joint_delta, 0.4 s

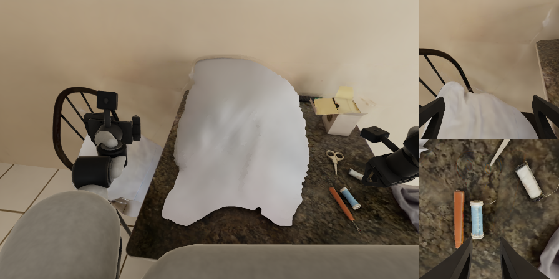R joints -62 84 -79 -108 82 44 3, 370 -362 97, 21 5 -98, 25 -97 0, 27. L joints 24 19 21 -143 10 40 -6, 537 327 172, 96 13 -23, 9 -98 -17, 89. Torso joints 680. Base. Camera 65 62 560, 70 0 -71, 0 -100 0

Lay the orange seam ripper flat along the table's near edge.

R500500500500500500500499 B503501500
